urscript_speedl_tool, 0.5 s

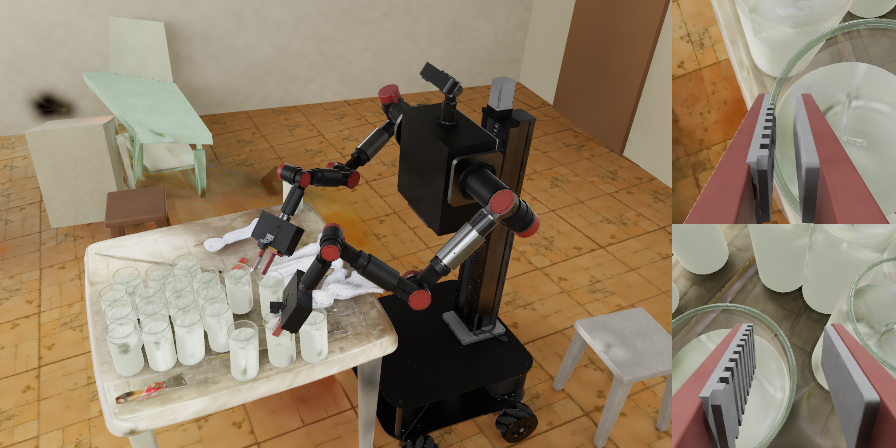R -223 1093 1368, -43 71 -55, -78 1 62, 28. L -155 1110 1128, -49 87 -2, -4 0 100, 7. Camera 1265, 0 56 83, 100 0 0

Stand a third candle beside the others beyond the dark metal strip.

speedl(in_tool([-0.008, 0.003, 0.009, 0.00, 0.00, 0.00]), a=5) # right
rq_move(153) # right
speedl(in_tool([-0.003, 0.000, 0.005, -0.01, 0.00, 0.00]), a=5) # left
rq_move(255) # left
